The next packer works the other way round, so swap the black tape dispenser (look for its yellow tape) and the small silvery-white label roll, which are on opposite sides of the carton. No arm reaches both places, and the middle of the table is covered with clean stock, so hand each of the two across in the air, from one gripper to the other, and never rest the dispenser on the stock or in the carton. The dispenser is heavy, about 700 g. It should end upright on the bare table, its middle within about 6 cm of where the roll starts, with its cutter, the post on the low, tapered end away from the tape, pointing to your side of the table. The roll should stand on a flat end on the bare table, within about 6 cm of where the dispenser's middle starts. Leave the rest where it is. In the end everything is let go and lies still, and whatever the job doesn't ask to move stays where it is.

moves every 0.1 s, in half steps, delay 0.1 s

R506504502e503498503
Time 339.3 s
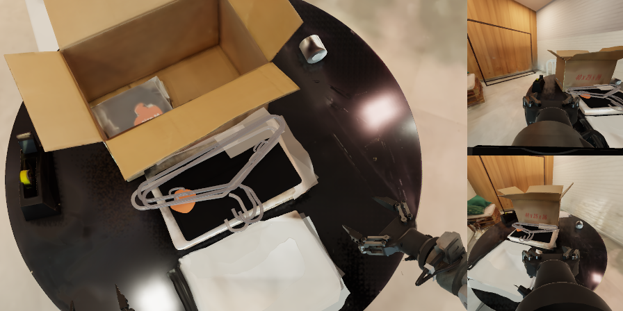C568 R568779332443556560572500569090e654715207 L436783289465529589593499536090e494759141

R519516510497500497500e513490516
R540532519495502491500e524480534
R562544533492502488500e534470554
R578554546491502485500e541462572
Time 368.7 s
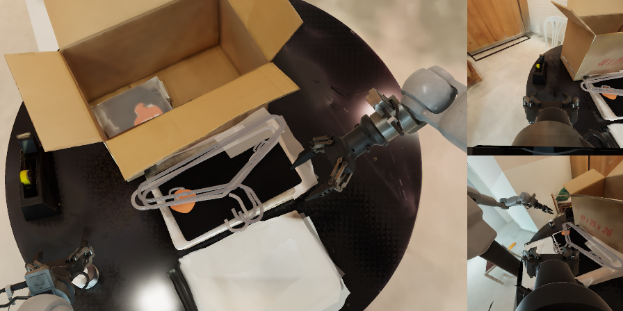C568 R537773342425551457472534590088e646699308 L413796317479573565595500530089e413735182

L449498552e476470555
L448502556497502501500
L448508552497504501500
L445508553496504498500e484470558
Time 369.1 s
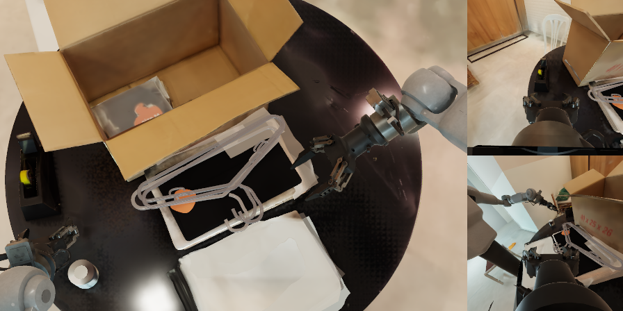C568 R537773342425551457472534590088e646699308 L403796330482574564596500527089e409731194

L445508553e485468561
L446502549497502501500
L466504529
L470504524
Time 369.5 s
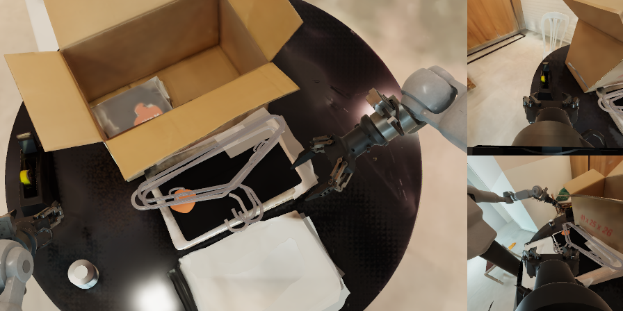C568 R537773342425551457472534590088e646699308 L395797338484576563597500525089e407727204

L476506525e492472534
L476502525498502499500e490462535
L475500518
L480500516
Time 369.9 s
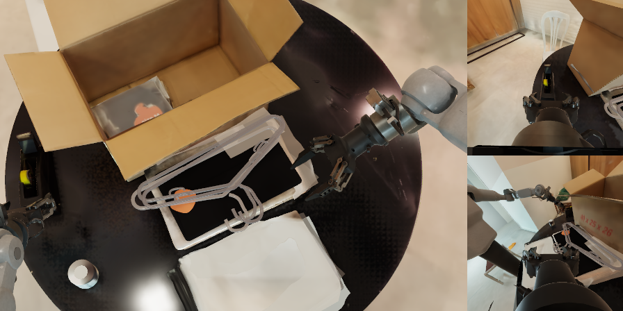C568 R537773342425551457472534590088e646699308 L391798343485576563597500524089e406723210

L488504512
L488500512e493470521
L488500512e491462522
L485498511499502502500
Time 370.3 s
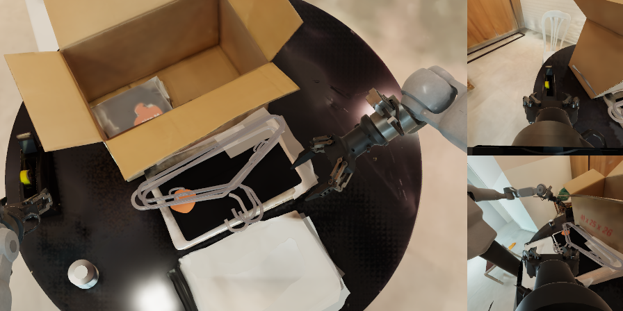C568 R537773342425551457472534590088e646699308 L388798346485576563597500524089e406720214

L489502511
L492500508
L497498503e497488507
Le498488506
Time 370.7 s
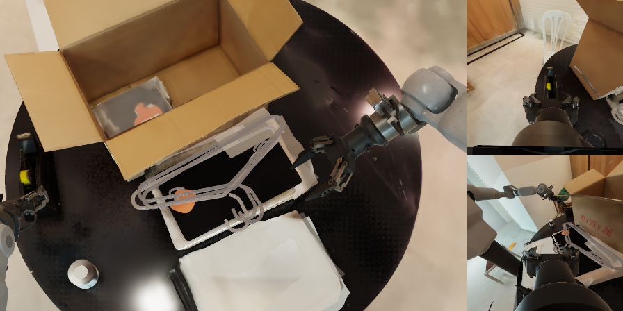C568 R537773342425551457472534590088e646699308 L387798347486577563597500523089e406717216

hold
hold
hold
L497514512
L497530523
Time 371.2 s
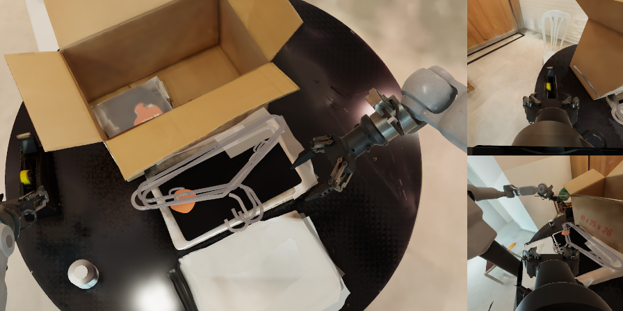C568 R537773342425551457472534590088e646699308 L386798347485576563597500523089e406717217

L498548530
L496552529498498499500e517506551
L494546524e515500548
L493524512
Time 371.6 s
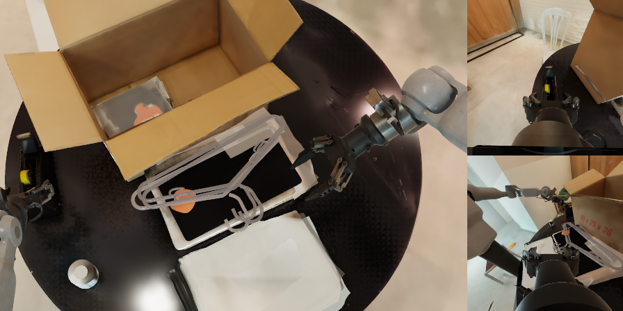C568 R537773343425551457472534590088e646699308 L387808354486576563597499523089e409719225

L493518512499498502500
L496518516
L503522514
L499522508
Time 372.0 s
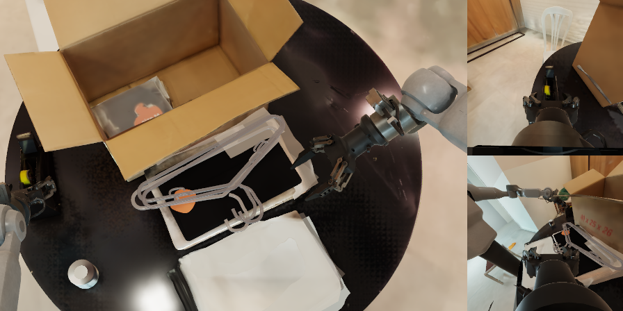C568 R537773343425551457472534590088e646699308 L386811357484576563597500524089e411719230

L497518507e506492522
L499516506498498499500e506488522
L495512507
L498510510
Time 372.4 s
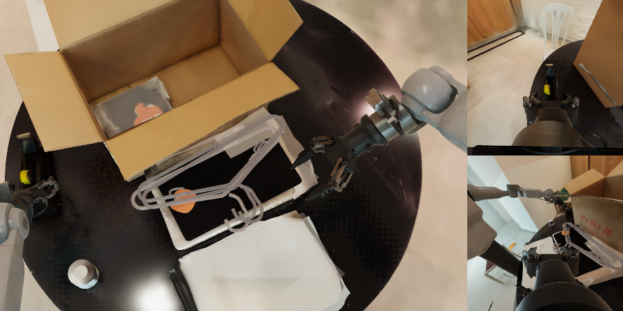C568 R537773343425551457472534590088e646699308 L386814358484577562597500525089e412719233

L499508508
L499506502
L500504500
L503504499
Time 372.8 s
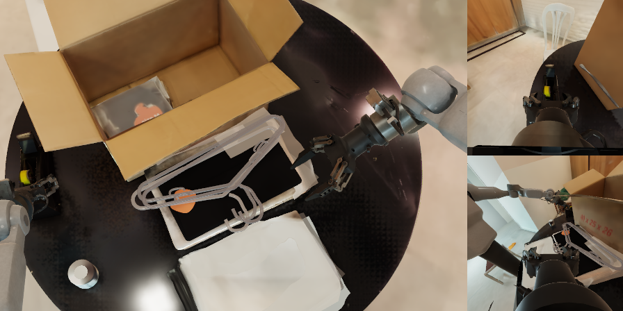C568 R537773343425551457472534590088e646699308 L385814359484577562597500525089e413719235

L503504499
L503504499
hold
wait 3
L500500500500500500460
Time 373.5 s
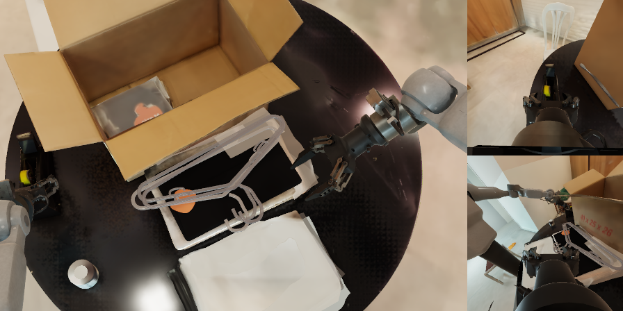C568 R537773343425551457472534590088e646699308 L385815359484577562597500525089e413719235

L500500500500500500460
L500500500500500500460
L500500500500500500460
L500500500500500500460
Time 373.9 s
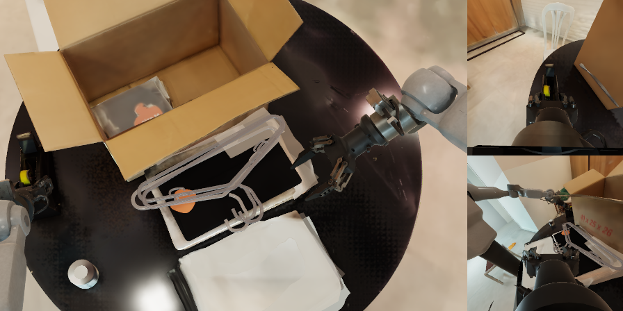C568 R537773343425551457472534590088e646699308 L386815359484577562597500525061e413719235

L500500500500500500460
L502476496
L504454491
L508428491
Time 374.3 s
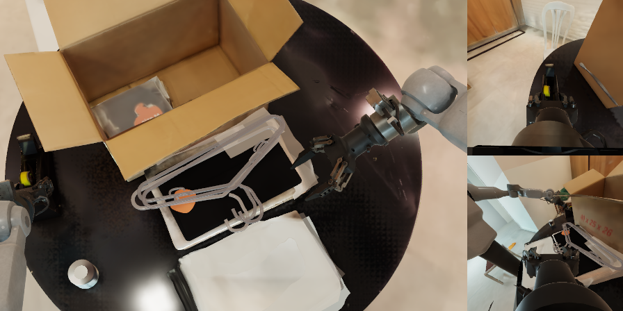C568 R537773343425551457472534590088e646699308 L386814357484578561597500525061e412718233

L512408498
L516408504506502501490
L525424487506506501490
L535436469506510501490e473454447
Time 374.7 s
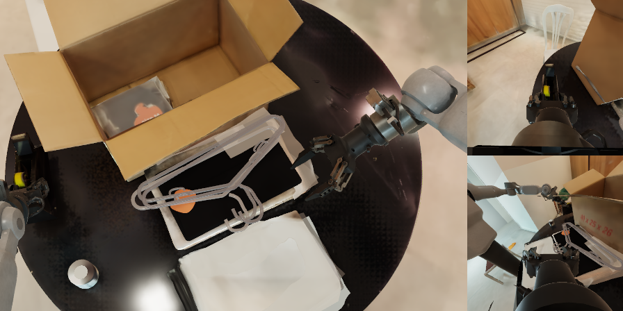C568 R537773343425551457472534590088e646699308 L388802353484578560597501525061e407713226

L539440460504512500490e474450443
L527454483504508500490
L528464479504508500490
L534466460504510500490
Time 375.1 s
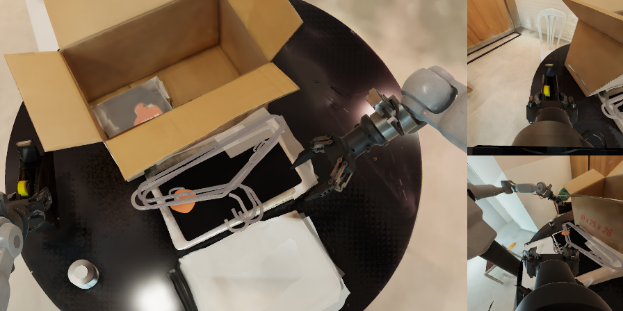C568 R537773343425551457472534590088e646699308 L395796344488578562598500518061e403706215

L539462449504512500490
L532466470504510500490e490468463
L536466472504510500490e493466465
L537462464506510502490
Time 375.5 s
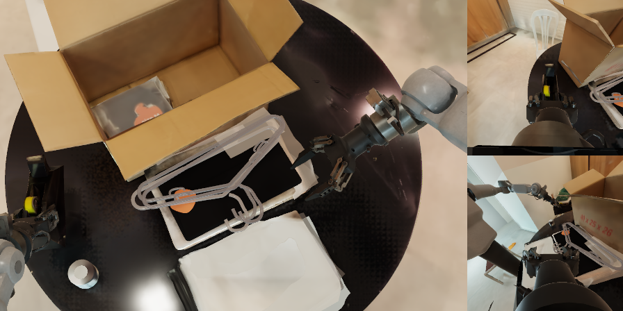C568 R537773343425551457472534590088e646699308 L401792334493578563599500511061e401702205

L540462452504512502490
L535468469504510500490
L534466471504510500490
L536464461506510501490
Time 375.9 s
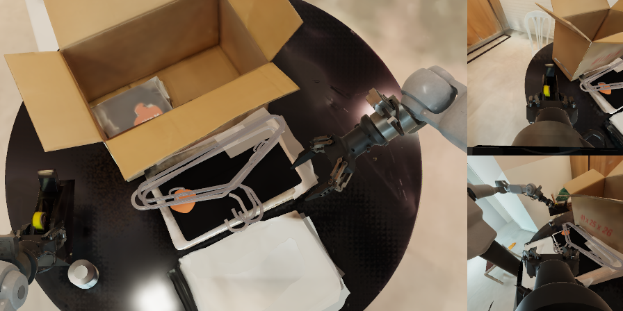C568 R537773343425551457472534590088e646699308 L407790325496578563600501505061e400699197

L542464453504512500490
L535470469504510500490e503478462
L538468473504510500490e504480465
L544464464506512502490
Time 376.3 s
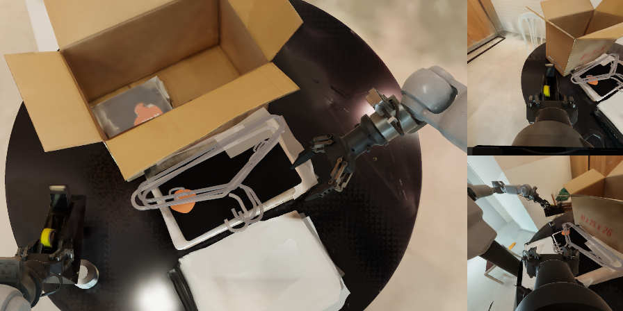C568 R537773343425551457472534590088e646699308 L415786315501577564600501498061e401696186

L551466457504516500490
L540472472503512499490
L542470479504512500490
L552468474506518502490
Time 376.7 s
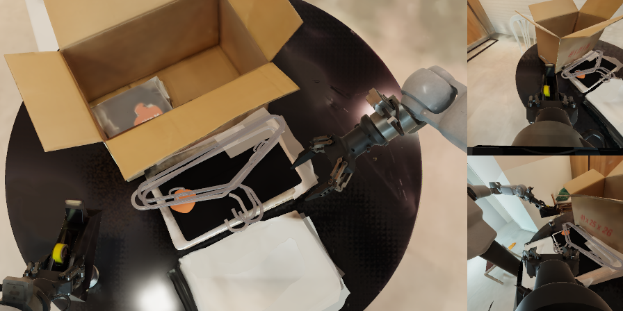C568 R537773343425551457472534590088e646699308 L423783307507577564599501489061e403695178

L565470469504522500490
L547474481504514500490
L550476491504516500490
L562476492504522502490
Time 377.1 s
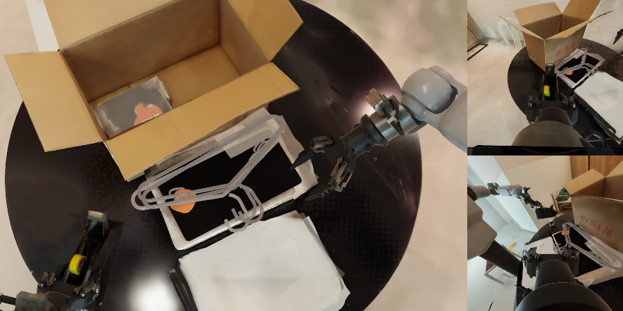C568 R537773343425551457472534590088e646699308 L433780301514576563597501476061e404695173

L576474491504526500490
L552478496504516500490
R493498495505498498500 L550482506504516500490
R485494489510496498500 L562482513506524502490
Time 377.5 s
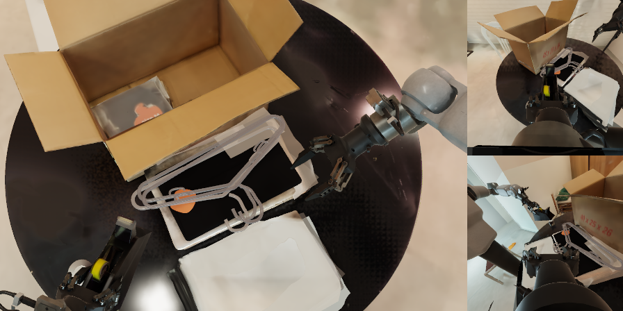C568 R536773343426552458472534590088e646699308 L444778298522576561593501464061e404695173

R478488484512496498500 L581480515506528501490
R487492490507498499500 L551482513504518500490
R484490487510494498500 L547486518504518502490e491482542
R477488483515492496500 L555488528504522502490e489480561
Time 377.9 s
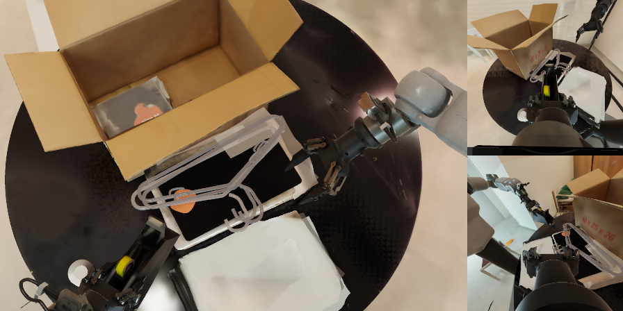C568 R533772340428557460471527592088e646698307 L457778300532576557586502449061e402694181

R466482477517492496500 L571486532504526500490
R477486483510494498500 L542490524504516500490
R479488482510494498500 L540492528504516502490
R475490483515494496500 L552494535504522502490
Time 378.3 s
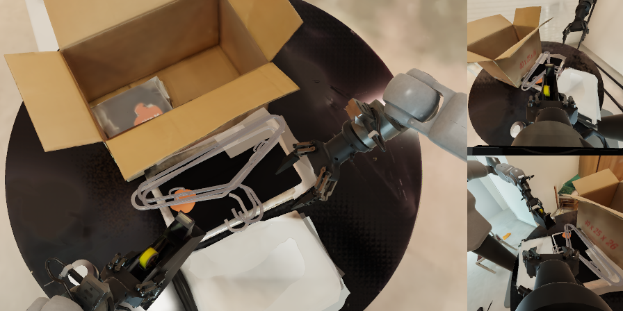C568 R529770338431562462467521592088e647698307 L467777304539575553579503438061e401691191

R467484475517492496500 L570490541504526500490
R477486482512492498500 L543488531504516500490
R477486482512492498500 L542488533504516500490e505482559
R473488482515494496500 L555490539504522500490e508480577
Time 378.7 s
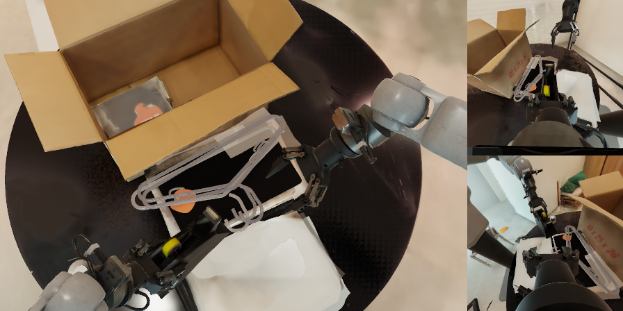C568 R524769334435568466464512592088e646697308 L479778310547575547568503427061e401690206

R467484475517492496500 L566490544504526500490
R476488481512492498500e492488509 L540492533504516502490
R476488481512492497500e488486512 L540490534504516502490
R473488482515492496500 L555490539504522500490
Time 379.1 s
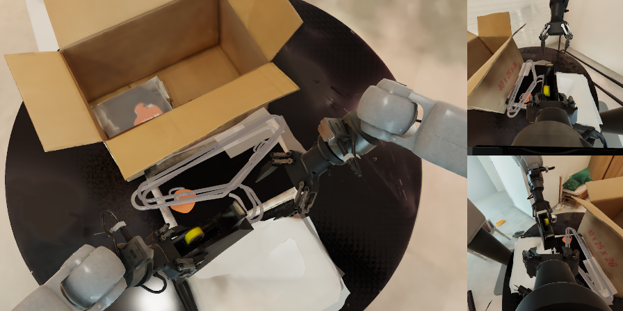C568 R519767331438572470460504592088e645696309 L489779314552575540557504418061e403688219

R465484474517490496500 L568488544505524498490
R476492481510494496500 L544488534503516499490
R466510477508494497500 L517488522503506499490
R459528478510496498500 L501486513
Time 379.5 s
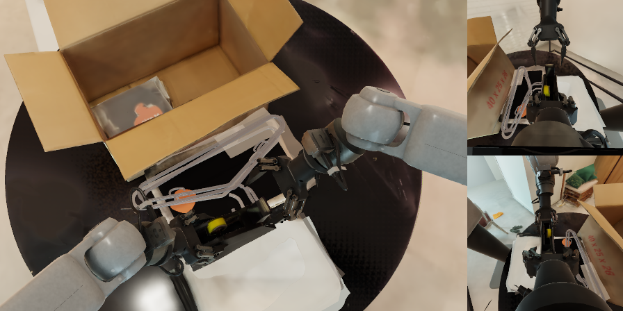C568 R512766329441577475457496590088e641695313 L499779320557575533546504411061e407688231

R461532468508494497500 L502486510
R472532473 L503486508
R480528481 L503486508e503484503
R487528486 L503486508e503484503
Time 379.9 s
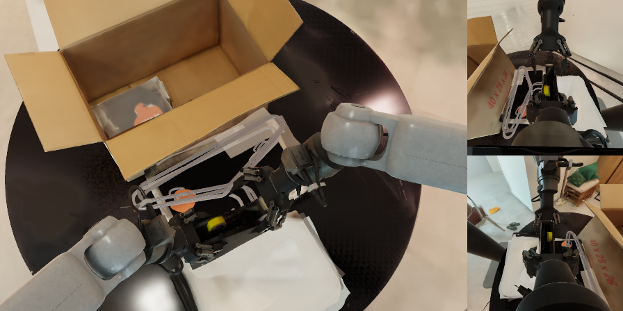C568 R506771325443579477455493589088e637695316 L499779320557575534546505411061e407687232

R489522489 L500492504
R491518490 L502496501
R492516492
R494514493
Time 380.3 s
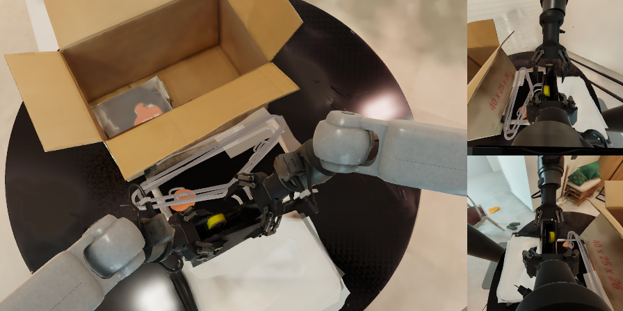C568 R504774324443579477454493589088e635696318 L499778321557575534546505411061e407686232

R494514493e491490507
R493514495e490490509
R494510498
R496504498
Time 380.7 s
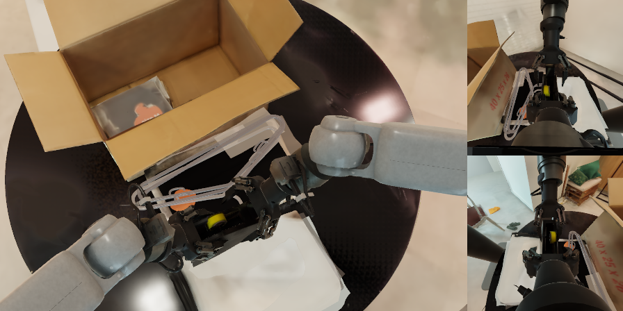C568 R502777323443579477454493589088e633695319 L499777321557574534546505411061e407685232

Le503490503
Le503490503
hold
hold
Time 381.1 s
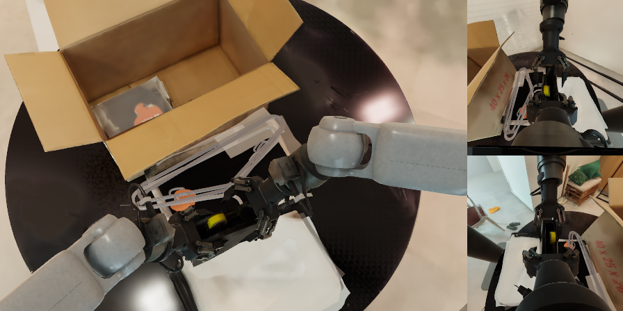C568 R502777323443579477454493589088e633695320 L499777321557574534546505411061e408685232

hold
R500500500500500500460
R500500500500500500460
R500500500500500500460
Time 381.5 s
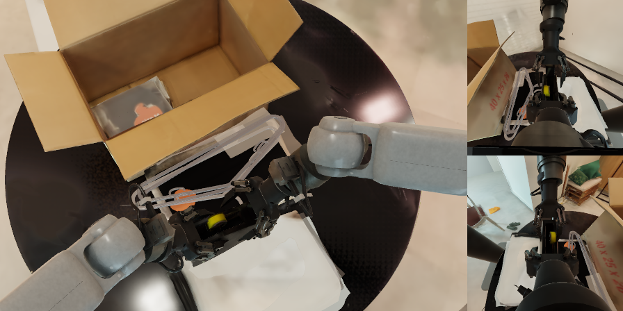C568 R502777323443579477454493589069e633695320 L499777321557574534546505411061e408685232

R501500498500500500460
R501500498500500500460
R501500498500500500460
hold
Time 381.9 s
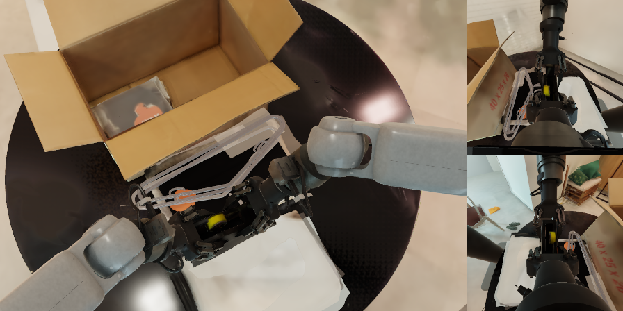C568 R502777323443579477454493589059e633695320 L499777321557575534546505411061e408684232

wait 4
L499500502500500500530
L499500502500500500530
L497502501499500502525
R494492504 L498510495499500502508
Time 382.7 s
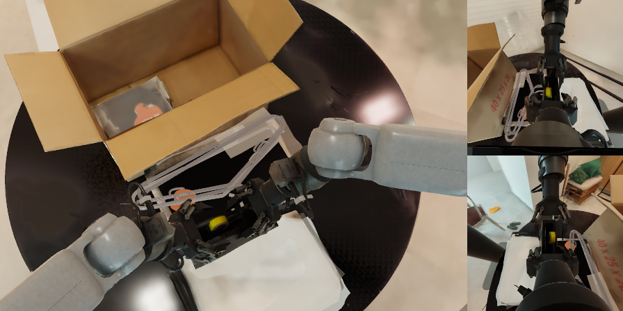C568 R503778322444579476454494589059e633695320 L499776321558574535546506411085e408684232

R494492504 L498508495
R496494505 L501508494
R497496503 L500506496
L486478487
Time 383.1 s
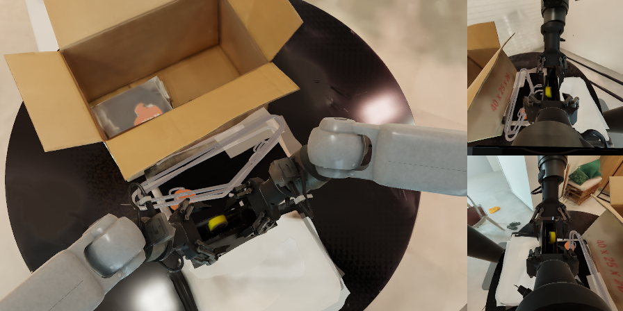C568 R503778322444579476454494589059e633695320 L499777321557574535546506411088e407684232

L472452479
L462438482
L465438481500498500500
L463436480
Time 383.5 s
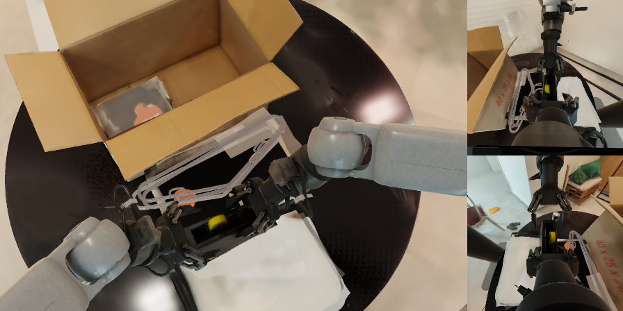C568 R503777322443579477454494589059e633695320 L492767316557575534546505411088e405680223

L475452487
L467464486503492499500
L452466475503486499500
L440464472503482499500
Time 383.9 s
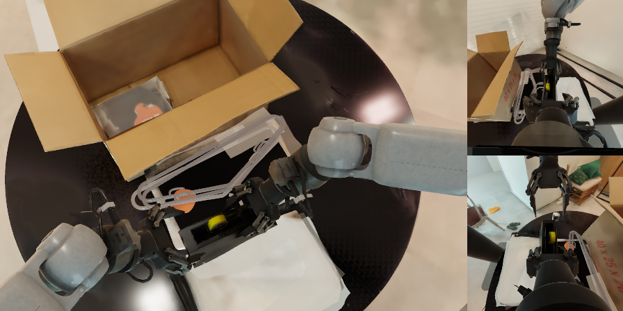C568 R503777322443579477454494589059e633695319 L484759313555574538551506414088e403677212

L461474479500488500500
R522498514497508501490e522488483 L461482479500486500500
R544494530497516501490e544488464 L447482475501478498500
R544498530501516498490 L456486481501482498500
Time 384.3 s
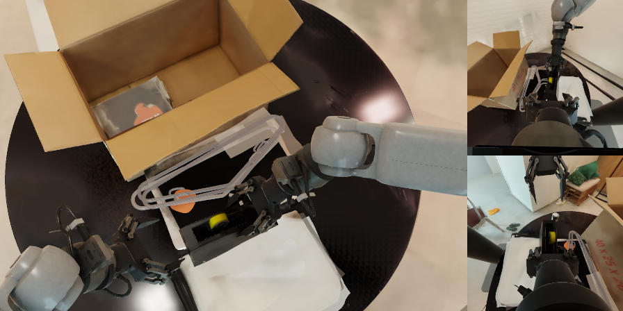C568 R505777324442578477457494590059e635694318 L476755309552574543560505420088e402677200

R547498529500518500490 L472494488501488498500
R557496529497520501490 L472500490502484501500e504496465
R570498539498526499490 L468504488500482500500e504496460
R553498529500520500490 L481502490500488500500
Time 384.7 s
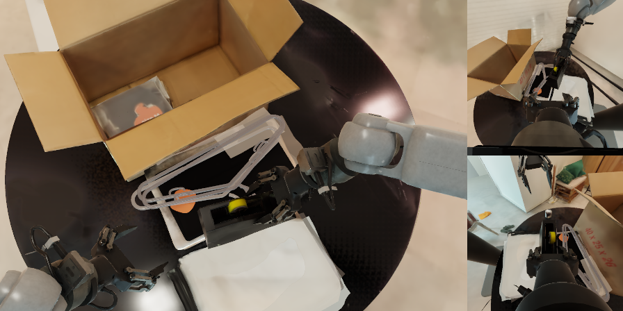C568 R516775332439578487472494596059e645694309 L468754306546573550570505429088e402679190

R552498526500518500490 L481506494501488498500
R558496531498520499490 L482512497501484498500
R568496540498524499490 L478518495500482500500e502500479
R549496528499518502490 L488514493500488500500e503492488
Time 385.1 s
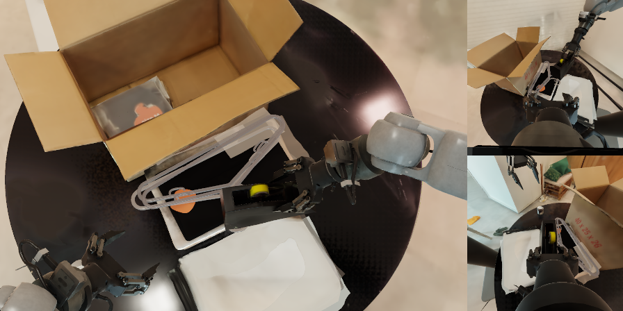C568 R527774339438578495485494599059e653695299 L463757305540573555577505437088e402680185

R549496528499520502490 L486512496500488500500
R556494532497522501490 L484514497501484498500
R567494542498524499490 L483520495501482498500
R548496529500518500490 L490516493498488499500
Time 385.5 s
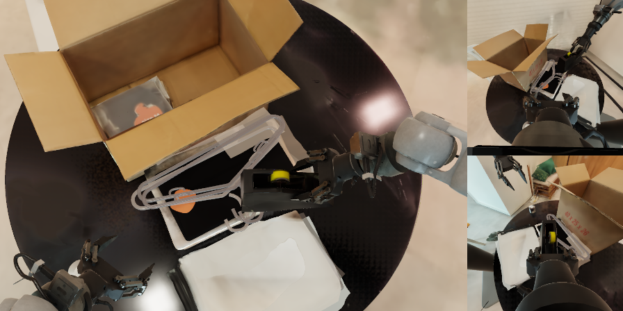C568 R535774344437578502497495600059e658696291 L460759305535572560583505444088e403680182

R546498530500518500490 L489516495498488499500e502494494
R553498538497522501490 L483516499501484498500e503494493
R564498549499526502490 L483520495501484498500
R548500536500520500490 L489512495500488500500
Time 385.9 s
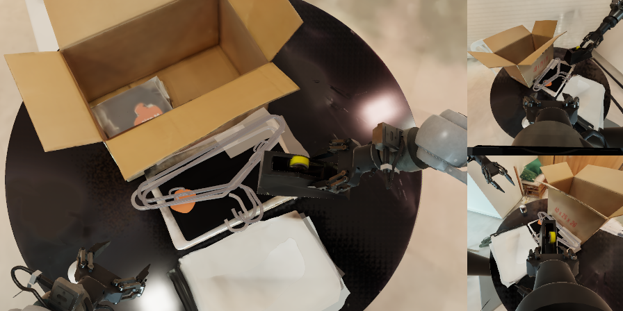C568 R547773353437577512513495599059e661696284 L456763304528572563589504455088e403681180

R542502535498518499490 L488514497500488500500
R544504545497522501490 L484518497501484498500
R555506560500526500490 L483522495501482498500
R538506538500518500490 L492514494500488500500e502492501
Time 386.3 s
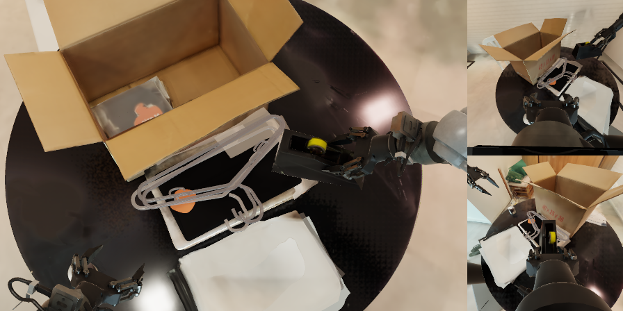C568 R554773360439577519526496597059e663697280 L453765304522572566593504464088e403682179

R530510537498518499490 L491514496501488498500e501488503
R533514549498522499490 L483516499500486500500
R542518566500524500490 L480520496498482499500
R527514540498516499490e495488511 L491512496500488500500
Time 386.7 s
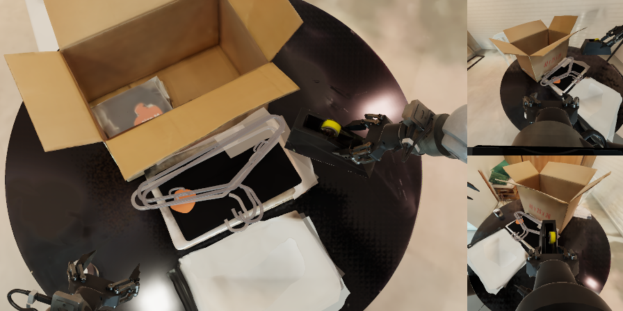C568 R562775372443576529542497591059e663696280 L449769304514572568597504476088e403682179

R518518540498514499490e493488521 L493514495501490498500
R515524552497518501490 L484518496501484498500
R523528569498522499490 L480524496499482497500
R516522544498514499490 L491516496499488497500
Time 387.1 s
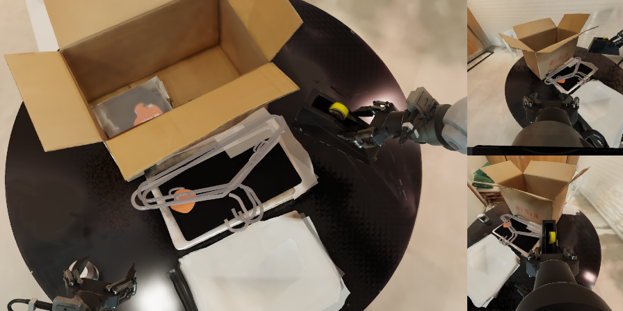C568 R566778383446576536554498584059e661695285 L446772303508571570599503486088e403683179

R506522542498512499490 L488514497500488500500
R503528554498516499490 L484516497500484500500
R504532567501518498490 L484522496500484500500
R499526543500510500490 L491516496500490500500
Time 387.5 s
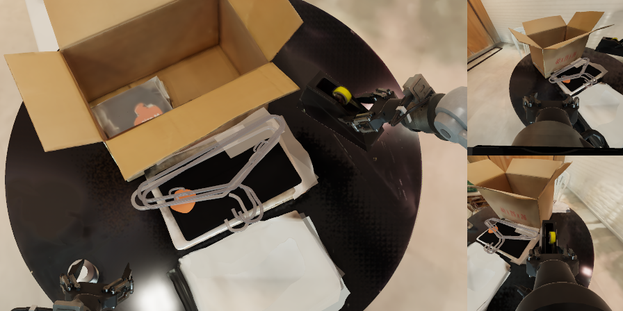C568 R567781393450576541562498578059e658695291 L443775303501571571600503495088e403684180

R495528541498510499490 L491516496499488497500
R494534554498514499490 L484516497501484498500
R491536566499516497490 L482520497500482500500
R491528542498510499490 L490514498500488500500
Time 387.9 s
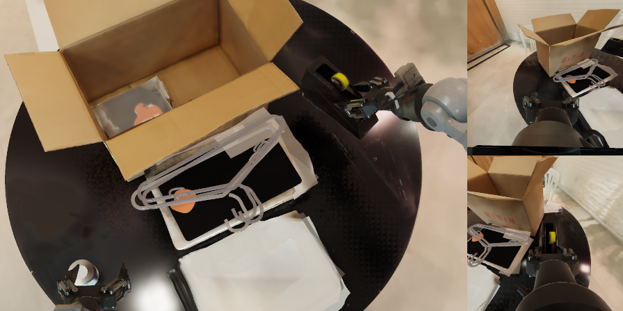C568 R567786404454576546570499572059e653695299 L439778302494571570600502506088e402685182

R491528542500508500490 L490514498501490498500
R492532553498512499490 L483516499501484498500
R494538565499514497490 L477522497500482500500
R490526544501508498490 L485514500500488500500
